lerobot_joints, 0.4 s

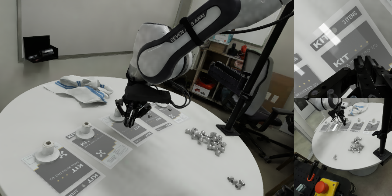R joints -8 66 4 -80 -7 145 41, 696 -53 21, 0 1 -100, 65 76 1, 11. Camera 380 460 403, 43 -81 -41, -80 -55 25
{"j1.pos": -7.9, "j2.pos": 65.6, "j3.pos": 3.6, "j4.pos": -79.5, "j5.pos": -7.2, "j6.pos": 145.1, "j7.pos": 41.0, "grip.pos": 12}

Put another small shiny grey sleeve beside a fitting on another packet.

{"j1.pos": -7.6, "j2.pos": 64.9, "j3.pos": 3.2, "j4.pos": -80.9, "j5.pos": -7.4, "j6.pos": 146.0, "j7.pos": 41.4, "grip.pos": 29}
